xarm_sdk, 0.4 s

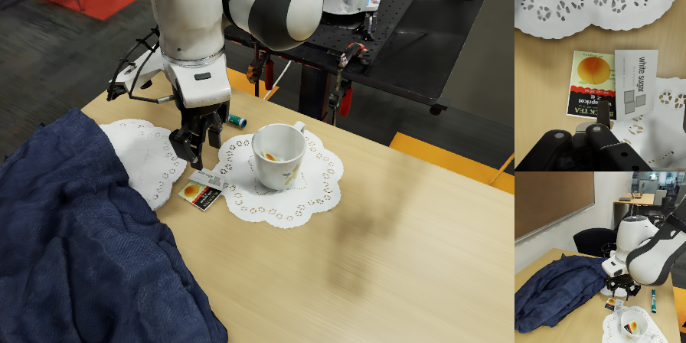R 542 -21 73, 3 0 -100, -100 -3 -3, 55. Camera 937 309 615, -56 -32 -76, -49 87 -1
arm.set_servo_cartesian([542.1, -21.0, 73.1, -178.3, 0.2, -88.2])
arm.set_gripper_position(533)

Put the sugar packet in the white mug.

arm.set_servo_cartesian([541.0, -25.2, 37.2, -175.6, -0.2, -86.9])
arm.set_gripper_position(472)
